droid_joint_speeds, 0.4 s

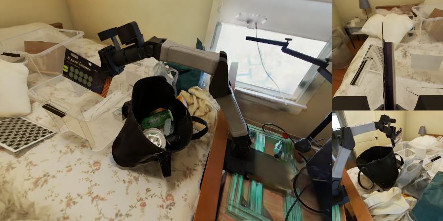R joints 10 125 131 -30 -5 2, 600 125 360, 88 25 -40, 24 -97 -6, 19. Camera 132 553 677, 31 -71 -63, -90 -44 6

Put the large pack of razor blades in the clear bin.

[-0.03, 0.30, 0.15, 0.11, 0.03, -0.03, 1.00]
